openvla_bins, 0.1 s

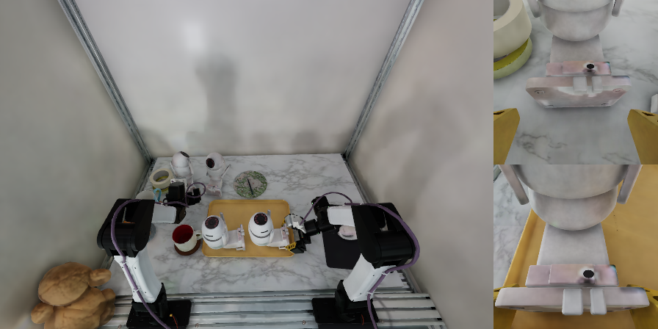R 157 291 823, -82 41 39, -3 -72 69, 88. L -296 140 976, -14 -18 97, 98 -17 11, 91. Camera 841, -2 -69 -72

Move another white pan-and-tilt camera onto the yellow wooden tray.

128 128 128 128 128 128 127 128 128 128 128 128 128 255
